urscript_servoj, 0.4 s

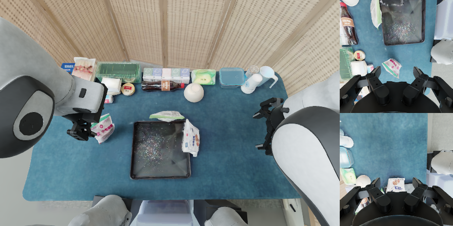R joints 0 -41 0 -153 1 113 45, 336 -246 317, 3 2 -100, -100 1 -2, 85. L joints 1 -40 1 -154 1 113 45, 328 261 300, -1 0 -100, -100 -2 1, 85. Camera 206 14 744, 36 3 -93, 9 -100 0
servoj([-0.0001, -0.7143, -0.0014, -2.6682, 0.0176, 1.9756, 0.7925]) # right
rq_move(0) # right
servoj([0.0180, -0.6989, 0.0127, -2.6912, 0.0123, 1.9763, 0.7896]) # left
rq_move(0) # left

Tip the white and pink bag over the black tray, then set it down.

servoj([0.0680, -0.7434, 0.1327, -2.7393, 0.0102, 2.0007, 0.8962]) # left
